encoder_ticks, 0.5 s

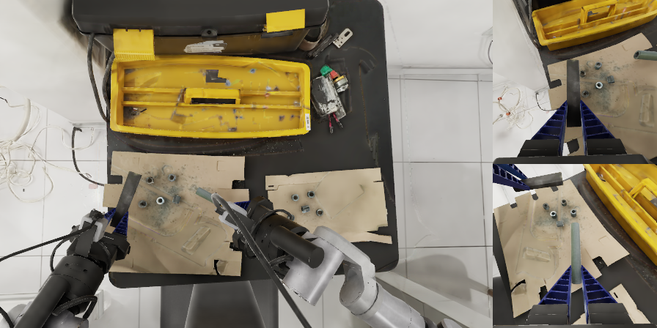R joints -7 -37 43 -123 -28 60 -99, 245 -34 69, 28 53 -80, 88 -47 -1, 19. L joints 37 30 -12 -126 22 31 98, 238 227 66, 67 -24 -71, -34 -94 0, 26. Camera 304 5 851, 6 -9 -99, 0 -100 9
1972,1630,2540,648,1730,2727,916,19,2468,2390,1910,613,2303,2398,3162,26

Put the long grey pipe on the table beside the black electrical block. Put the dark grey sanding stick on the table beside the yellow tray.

2056,1605,2450,618,1770,2705,999,0,2344,2454,1834,618,2349,2463,3201,0
